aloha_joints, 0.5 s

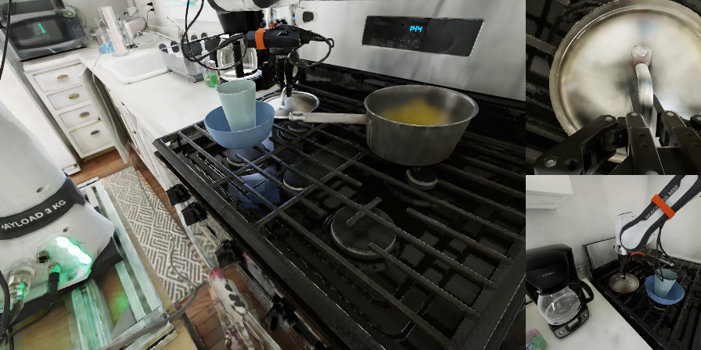R joints -2 26 9 -111 -7 138 -13, 620 69 78, 1 -1 -100, -42 91 -1, 13. Camera 117 -498 371, 44 66 -62, 77 -63 -12
[-0.039, 0.460, 0.157, -1.942, -0.117, 2.416, -0.236, 0.15]

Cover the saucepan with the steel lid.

[-0.062, 0.411, 0.157, -1.895, -0.092, 2.321, -0.279, 0.00]
